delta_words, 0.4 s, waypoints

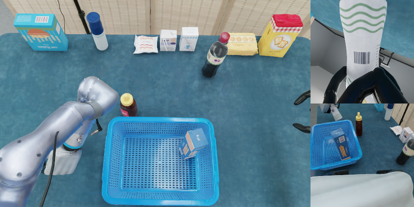R 363 526 182, -75 62 22, 28 0 96, 52, tips -14 89 123, -27 132 142, -29 79 90, -40 82 72, -55 80 61. L -319 700 126, -84 35 40, -24 43 -87, 58, tips 17 87 125, 34 135 140, 32 78 86, 43 81 68, 57 78 58. Camera 832, 2 93 37, 100 -2 0

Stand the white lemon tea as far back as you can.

R right 0 tipaway 0 open 5t501501498i500499500 L left 19 up 25 away 25 tipnear 5 cw 24 tipleft 22 close 45t500500500
